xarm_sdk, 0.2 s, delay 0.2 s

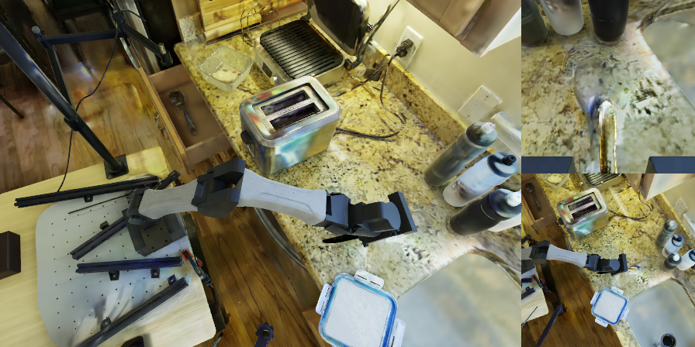R 536 -360 55, 73 -27 -63, -36 -93 -1, 14. Camera 156 -398 826, 22 40 -89, 88 -48 0
arm.set_servo_cartesian([536.3, -360.5, 55.1, -179.1, -50.8, -22.0])
arm.set_gripper_position(162)

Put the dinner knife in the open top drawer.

arm.set_servo_cartesian([536.8, -358.8, 56.0, -178.9, -50.8, -21.7])
arm.set_gripper_position(0)
